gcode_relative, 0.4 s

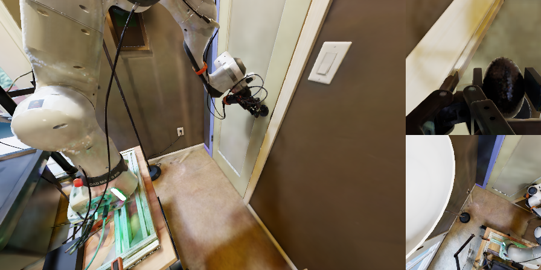R -17 -720 895, -40 -48 -78, 91 -10 -41, 37. Camera -419 -138 1221, 69 -41 -59, -52 -85 -1

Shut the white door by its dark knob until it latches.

G91 G1 X-0.1 Y0.0 Z0.3 A2.0 B18.7 C0.3 S0.0
